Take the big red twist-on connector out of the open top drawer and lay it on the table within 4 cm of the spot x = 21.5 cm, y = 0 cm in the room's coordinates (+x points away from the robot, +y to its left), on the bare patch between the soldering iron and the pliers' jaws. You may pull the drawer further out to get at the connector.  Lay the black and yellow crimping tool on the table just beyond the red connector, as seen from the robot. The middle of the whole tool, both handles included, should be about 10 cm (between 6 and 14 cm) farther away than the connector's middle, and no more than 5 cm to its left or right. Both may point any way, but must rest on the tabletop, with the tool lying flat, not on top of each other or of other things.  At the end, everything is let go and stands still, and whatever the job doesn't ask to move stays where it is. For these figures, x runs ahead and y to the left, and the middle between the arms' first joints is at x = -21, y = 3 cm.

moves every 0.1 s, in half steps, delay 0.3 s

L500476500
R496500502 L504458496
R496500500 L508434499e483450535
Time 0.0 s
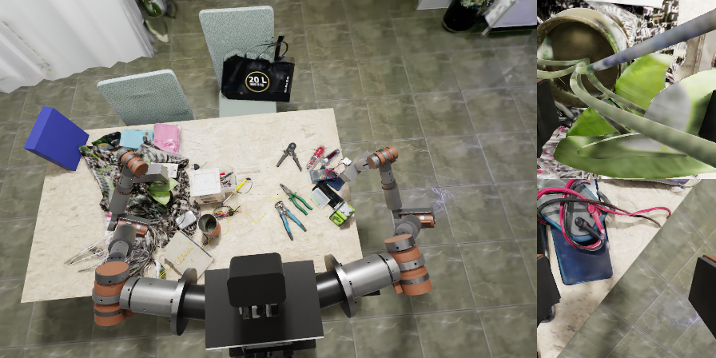C571 R597801368496596527571483569072e641776301 L376785346499600499600501508072e350763297

L510418499e476434542
L528418505500524502500
L551424509502544502500
L577456513502550500495e514440547
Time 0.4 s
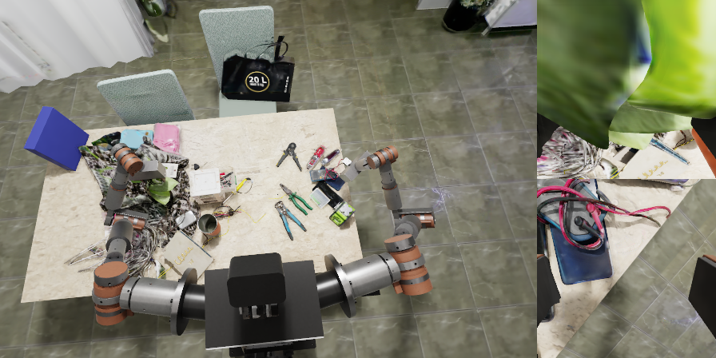C571 R597801368497596527571483569072e641776301 L377773346500600499600500509072e349756302

L595488517500552502495e518452540
L595506515500554504490
L599514515502554502491
L601516515500554502488e539464534
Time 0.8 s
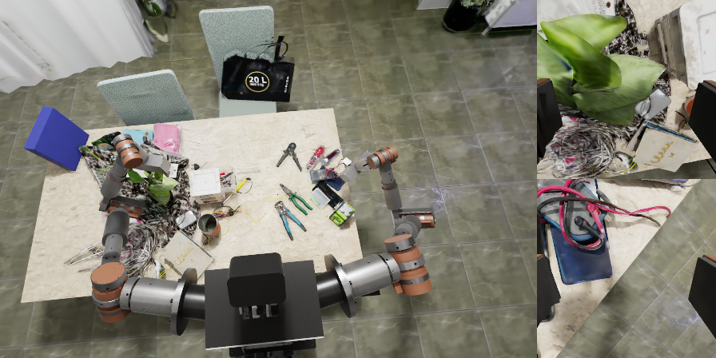C571 R597801368497596527571483569072e641776301 L390760349499600502598502478069e352743313

L599516515500552504490e535456533
L593516515501552506488
L599516515502554502490
L599518515500552502488
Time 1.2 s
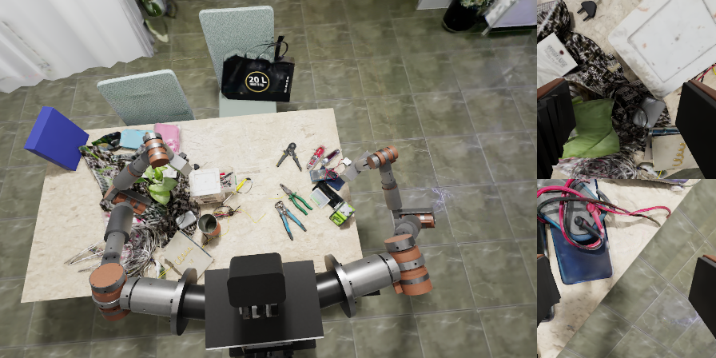C571 R597801368497596527571483569072e641776301 L411763353499600504581503441054e360737320

L597524513500552504490
L589542510502552504494
L581560510502552502500
L558570503500544502500
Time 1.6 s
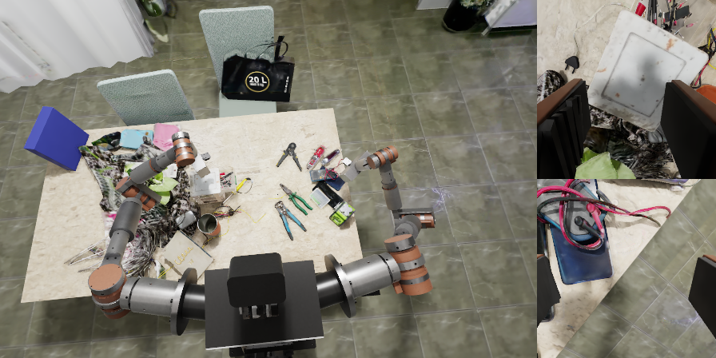C571 R597801368497596527571483569072e641776301 L432766358499600506551506414037e373733325

L538576500500534504500e540556482
L522564496498518504500e534560479
L515552491
L507528495
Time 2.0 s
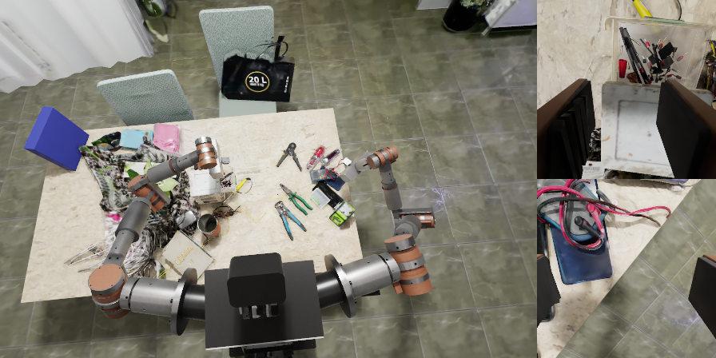C571 R597801368497596527571483569072e641776301 L447777361500600510517510402033e383734326

L503510494
L501506494
L501504494
L500504496
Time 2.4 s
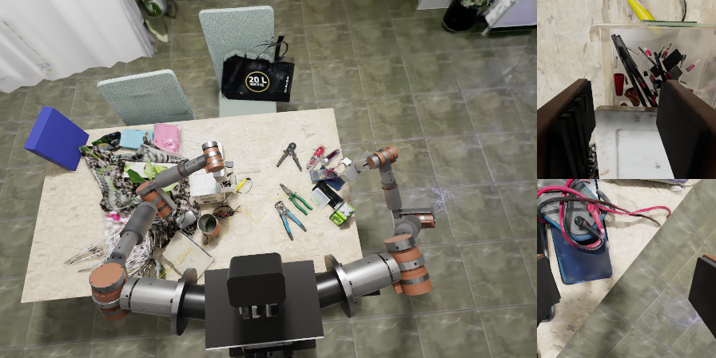C571 R597801368496596527571483569072e641776301 L450785361500600509513509401033e386742323

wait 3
L503514494500500500486
L503528488500500500486
L501536486
L501538490e508546477
L498540496e511548473
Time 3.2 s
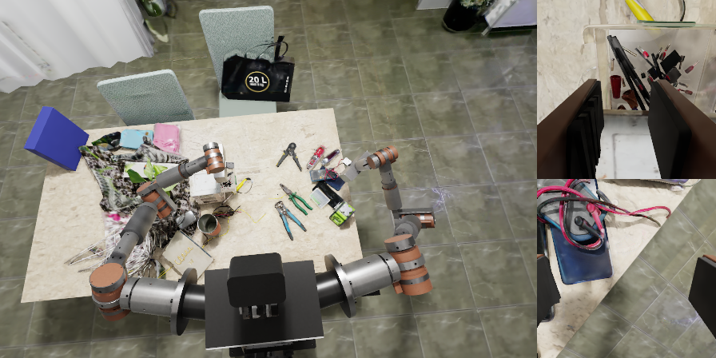C571 R597801368496596527571483569072e641776301 L450787360500600508512508401022e387743323

L500542498
L494534501
L490526503
L494512503e501518488
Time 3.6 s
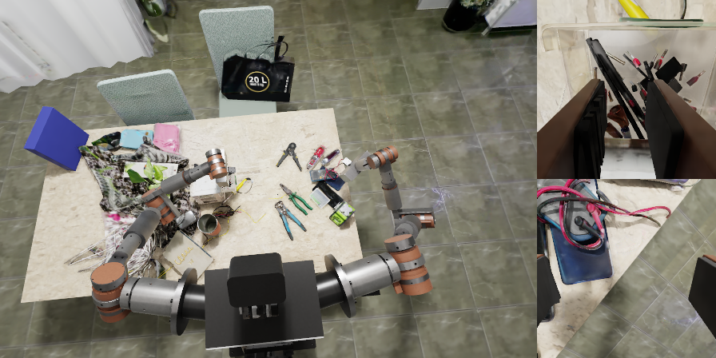C571 R597801368496596527571483569072e641776301 L451795358500600509512508401020e388751319

Le505514490
hold
hold
hold
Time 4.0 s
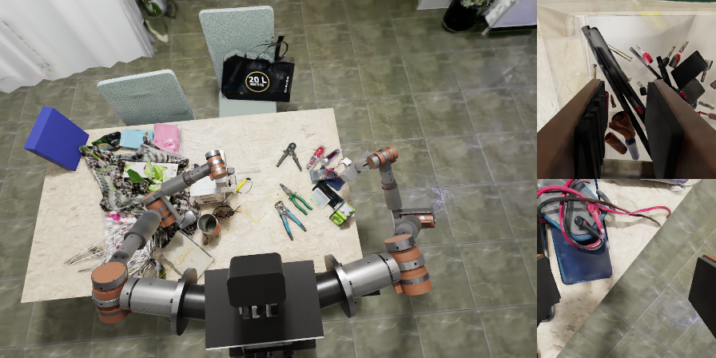C571 R597801368496596527571483569072e641776301 L449800359499600509512509401020e387754317

L498502500
L498502502
L498502504500502498500
L498502504
L496504502e507512491
L498504502e511514491
L500504502
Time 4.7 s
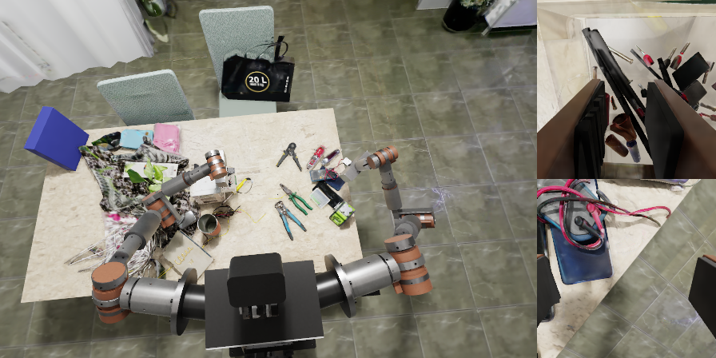C571 R597801368496596527571483569072e641776301 L449800360500600509512509401020e388754316

L498502502
L498502502
L500504500
L500504500
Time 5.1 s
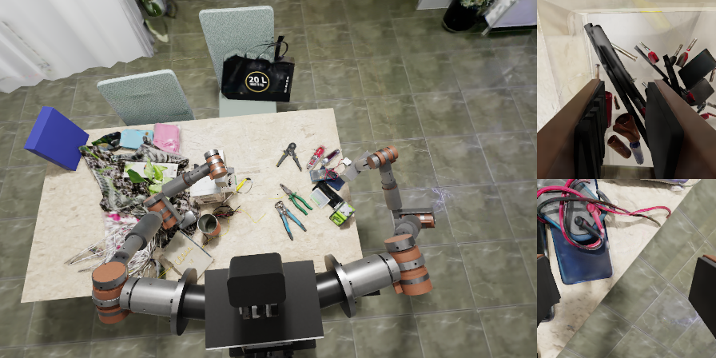C571 R597801368496596527571483569072e641776301 L448801360501600509512509401020e388756315

L500504500
L500506498
L498504498e507512493
L498504500e507510493
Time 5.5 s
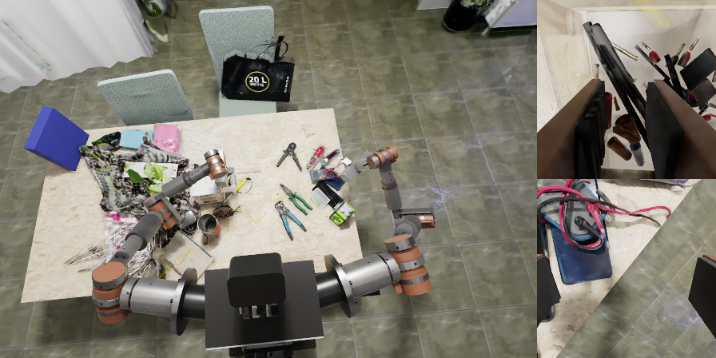C571 R597801368496596527571483569072e641776301 L448801360500600509512508401020e388756315

L502506500
hold
L500504500
L500504500
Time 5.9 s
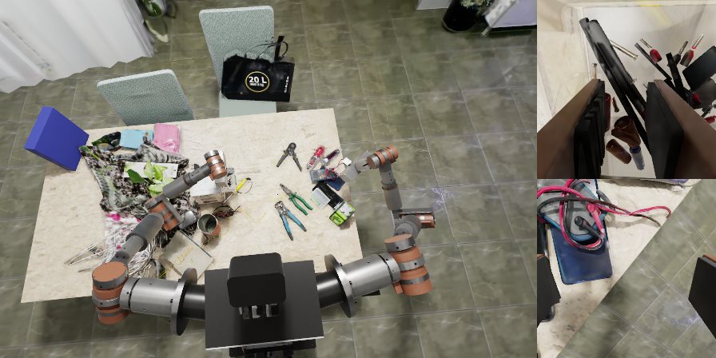C571 R597801368496596527571483569072e641776301 L448802360500600509512508401020e389758314

L500500500
hold
L500500500
L500498498
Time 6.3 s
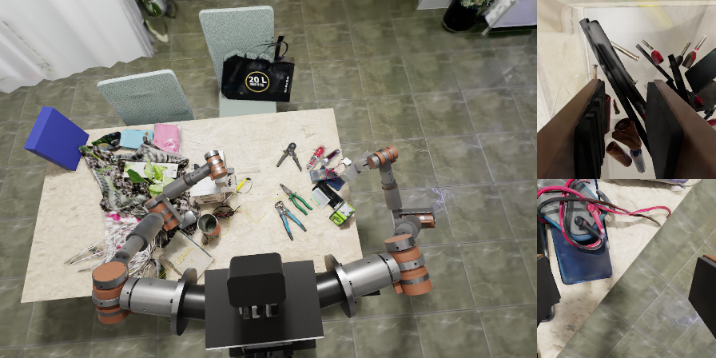C571 R597801368496596527571483569072e641776301 L448803360501600509512509401020e389758314

L500496498
hold
L502498496496500500500
L503498492492498499500
L502498496
L502498498
L503500494496500500500
L503502494
L502500496
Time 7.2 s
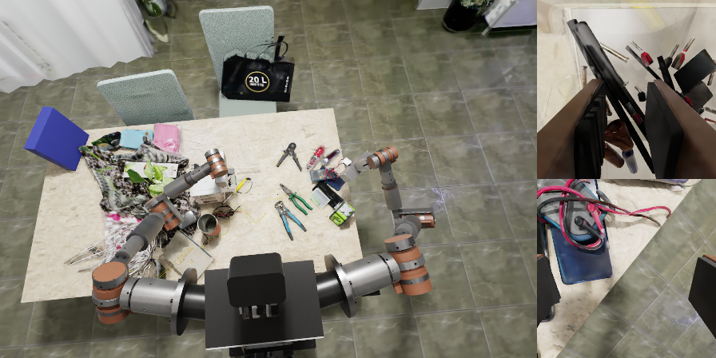C571 R597801368496596527571483569072e641776301 L448803359501600505512505401020e390757314

L501498494498500500500
L501498494496500500500
hold
L502500498
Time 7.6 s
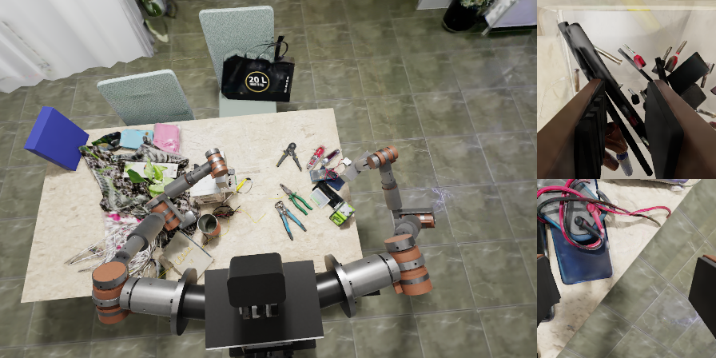C571 R597801368496596527571483569072e641776301 L449803358501600503512503401020e390757314

L502500496
L502498496
L502498496
L502500496
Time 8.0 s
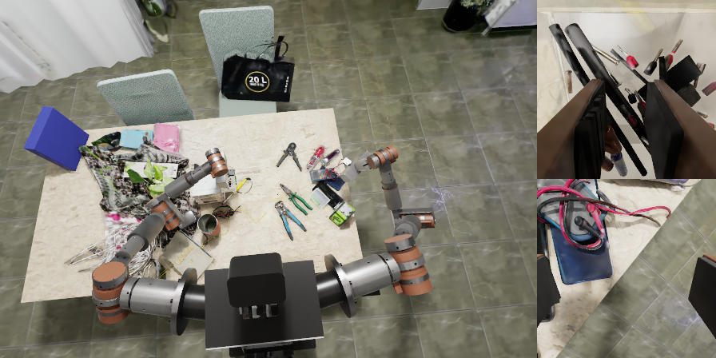C571 R597801368496596527571483569072e641776301 L449803357501600502512501401020e391757314

L501502494
L501504494
L500504496
hold
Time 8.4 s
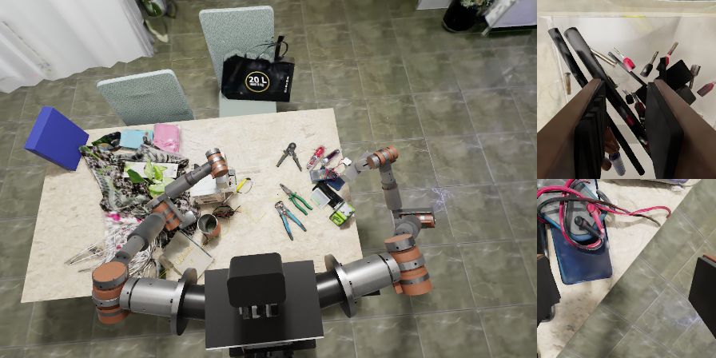C571 R597801368496596527571483569072e641776301 L450803357501600502512502401020e391758314

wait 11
L500492500
L500486500
L499490510504500500488
L496496520508500501488
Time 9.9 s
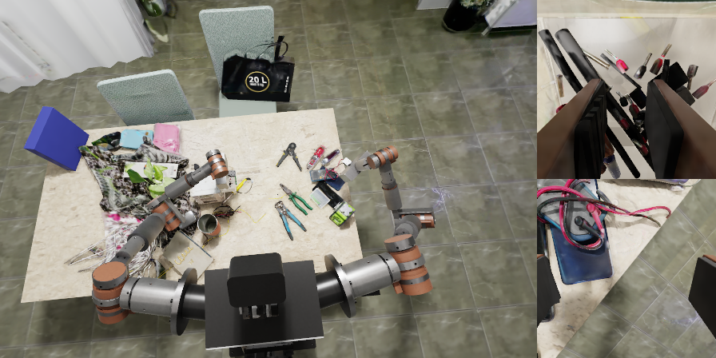C571 R597801368496596527571483569072e641776301 L450803356501600502512501401020e391758314

L494498524510500501500
L494500526510500503500
L494500520
L497500512
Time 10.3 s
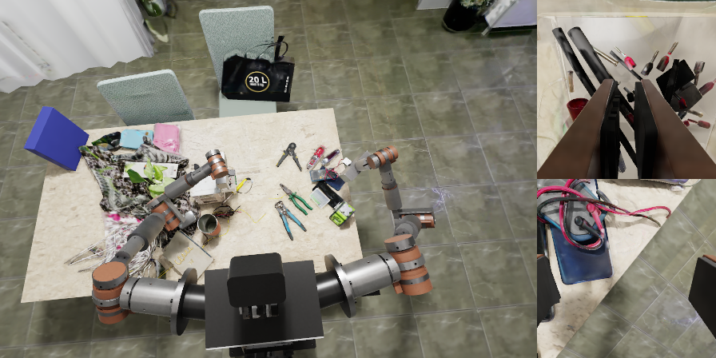C571 R597801368496596527571483569072e641776301 L449802358501600505513504401007e391758314

L497500506
hold
hold
hold
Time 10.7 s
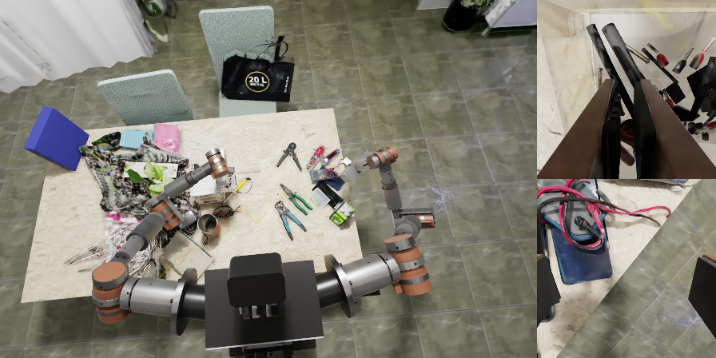C571 R597801368496596527571483569072e641776301 L449802361500600508512508401007e390757315

L500498500
L500496502
L500496502
L500496500
L500496500
L500498500
L500502500
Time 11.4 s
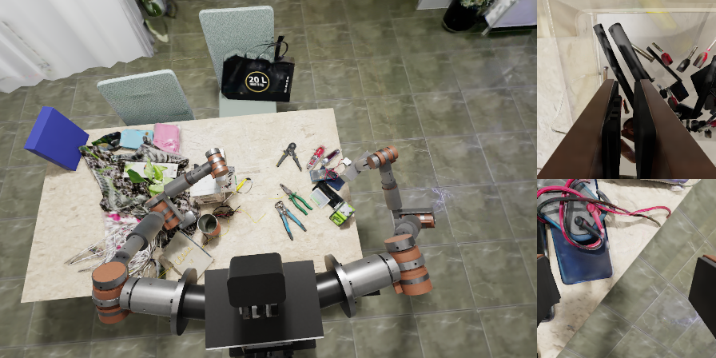C571 R597801368496596527571483569072e641776301 L448801362500600508512508401007e390756315

L500504498
L500502498
L500504500
L500504500
L500504498
hold
L500504500
L500506500
L500504500
L500504500
L500504500
L500504500
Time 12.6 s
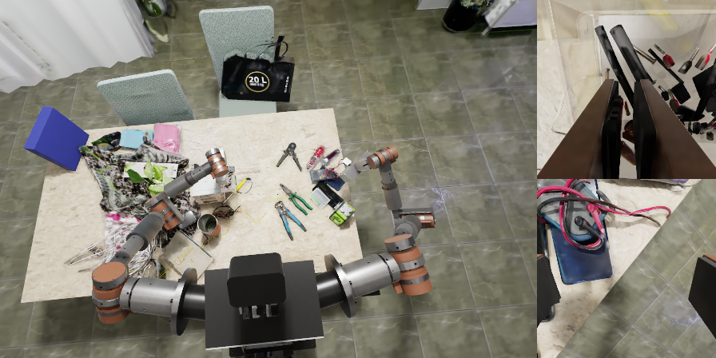C571 R597801368496596527571483569072e641776301 L449802362500600509512509401007e390756315

L500504500
L500504500
L500500500
L500500500
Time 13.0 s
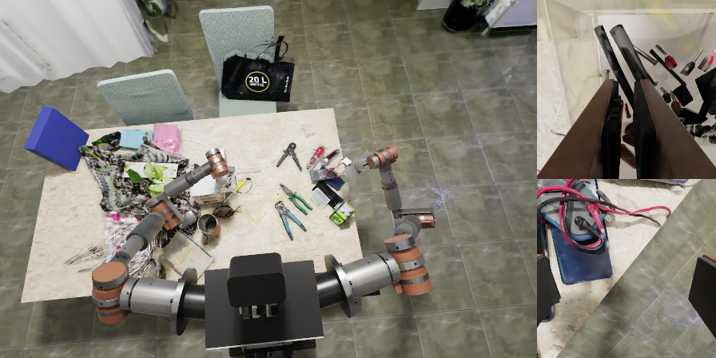C571 R597801368496596527571483569072e641776301 L449802362500600509512509401007e390757315

L500500500
L500496500
L500496498
hold
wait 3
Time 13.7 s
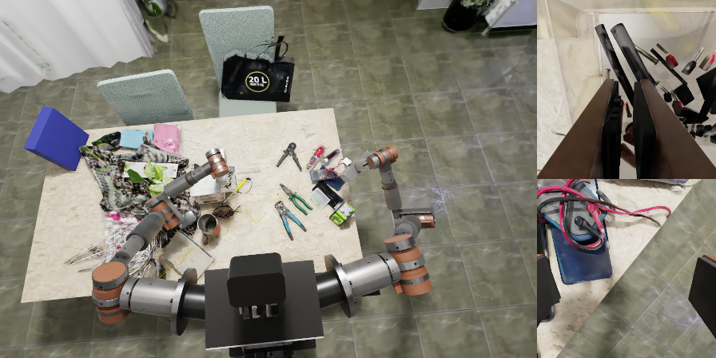C571 R597801368496596527571483569072e641776301 L449802362500600509512509401007e390757315

L500502500
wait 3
L500506500
L500508500
L500502498
L500500496
L501502494
L501502494
L501502494
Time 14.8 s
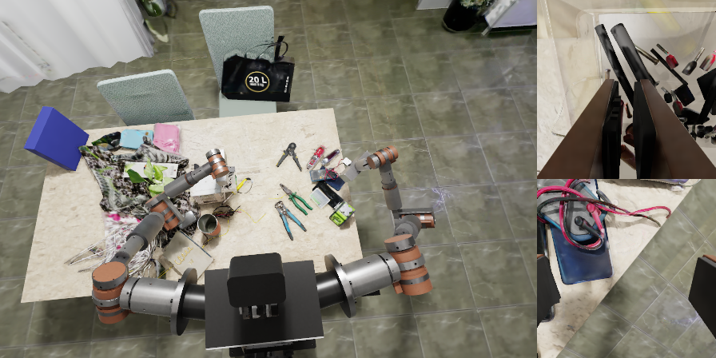C571 R597801368496596527571483569072e641776301 L449803362500600509512509401007e390757315

L500500496
L500500496
L501502494
L501502494
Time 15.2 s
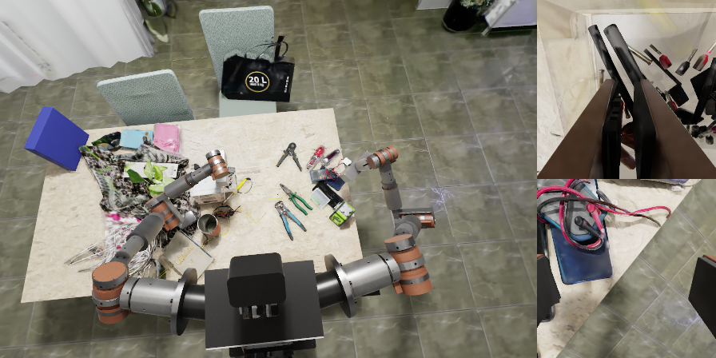C571 R597801368496596527571483569072e641776301 L449802361500600510512510401007e390757314

L501502494
L500500496
L500500496
L500500496e507510493
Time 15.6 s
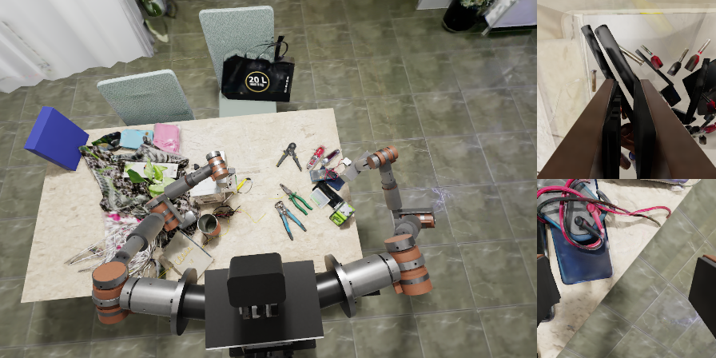C571 R597801368496596527571483569072e641776301 L449803360500600509512509401007e390758314

L500502496e507512491
L503504494
L501502494
hold
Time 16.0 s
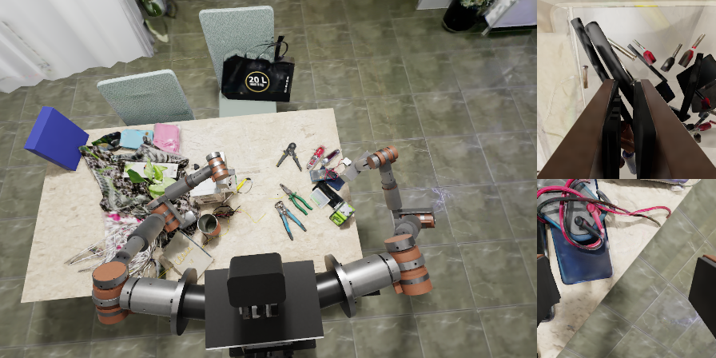C571 R597801368496596527571483569072e641776301 L449803359499600509512509401007e390759313

hold
hold
hold
hold
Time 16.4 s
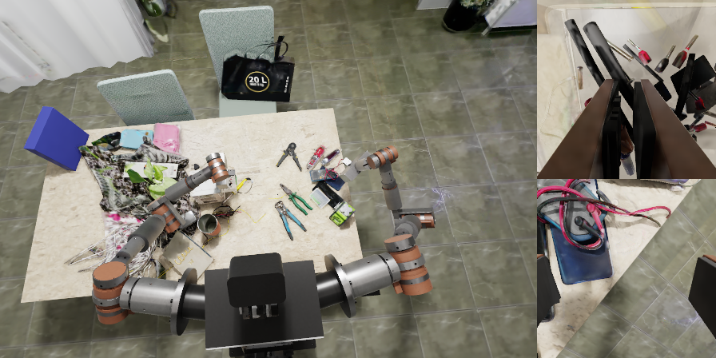C571 R597801368496596527571483569072e641776301 L449803359500600509512509401007e391760312

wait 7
L500490500
L500480500
L499484508
L499490516
L498494522
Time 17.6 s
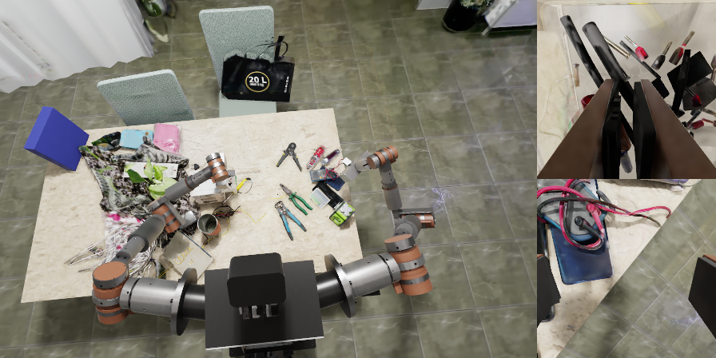C571 R597801368496596527571483569072e641776301 L449803358499600509512509401007e391760313

L498498524
L497498514
L500498504
hold
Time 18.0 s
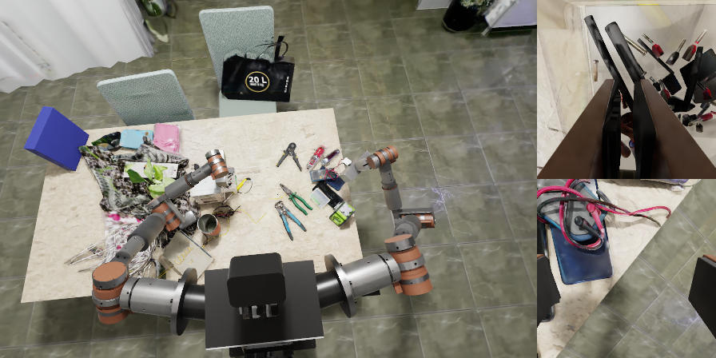C571 R597801368496596527571483569072e641776301 L448801361499600508512508401007e391758314

hold
L500502500
L500502498
L502504498
L502504500
L502502498
L502504498
L500506500
L500504500
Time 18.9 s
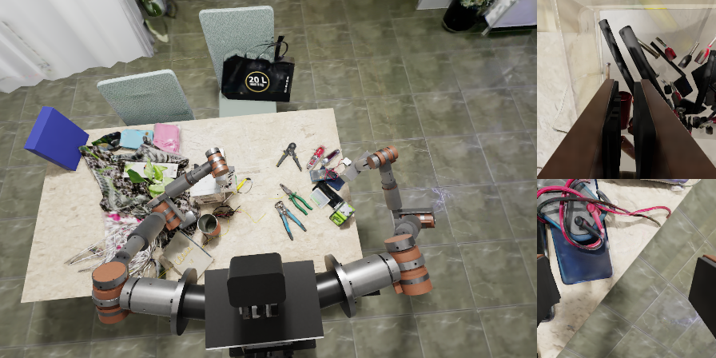C571 R597801368496596527571483569072e641776301 L448801362500600508512508401007e391757315

L500504498
L500504500
L500504500
L500504500
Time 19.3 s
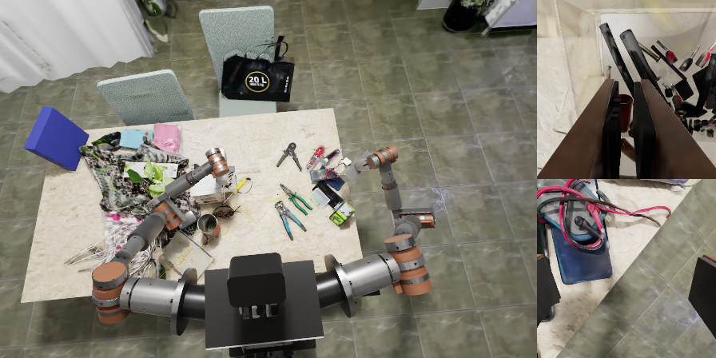C571 R597801368496596527571483569072e641776301 L449801362500600509512509401007e391757314

L500504500
L500504500
L500504500
L500504500
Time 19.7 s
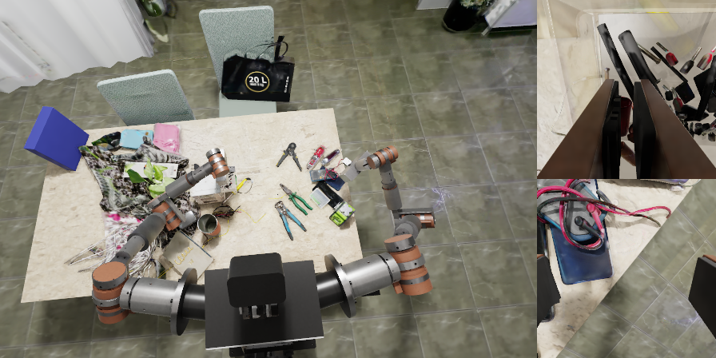C571 R597801368496596527571483569072e641776301 L449802362500600509512509401007e391758314

L500500500
L500500500
L500500500
L500496500
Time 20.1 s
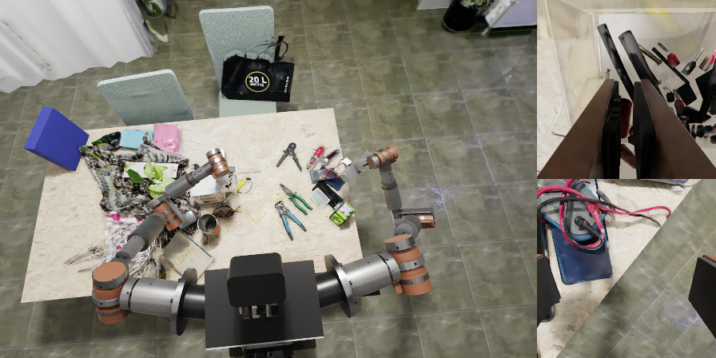C571 R597801368496596527571483569072e641776301 L449802362500600509512509401007e391758314

L500496500
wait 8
L500500496
L501500494498500500500
L500502496
L502502498
L500502496498500500500
L500504496
L500502498
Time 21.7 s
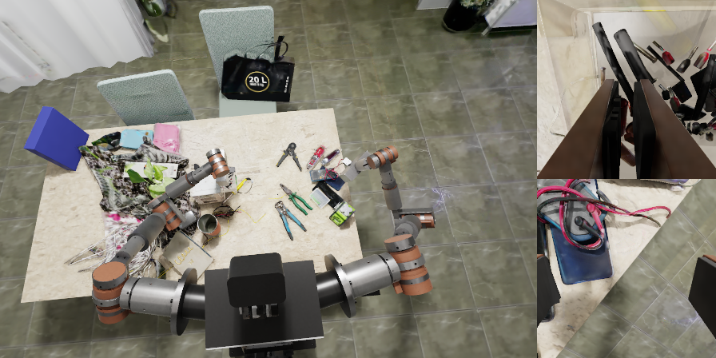C571 R597801368496596527571483569072e641776301 L449802362500600508512508401007e391758314

L500500496496500500500
L501502494
L503500494
hold
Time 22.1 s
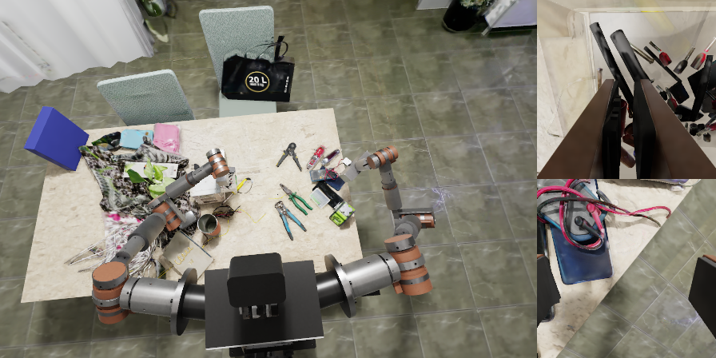C571 R597801368496596527571483569072e641776301 L449802361500600507512507401007e392758314

L500500496498500500500
L501502494
L500502496496500500500
L500500496
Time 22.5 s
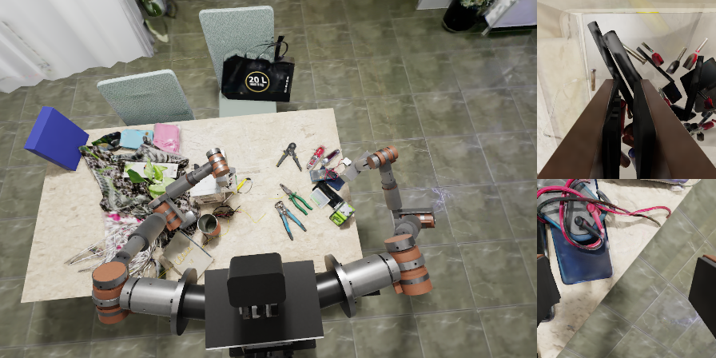C571 R597801368496596527571483569072e641776301 L449802360500600506512506401007e392758314

hold
hold
hold
hold
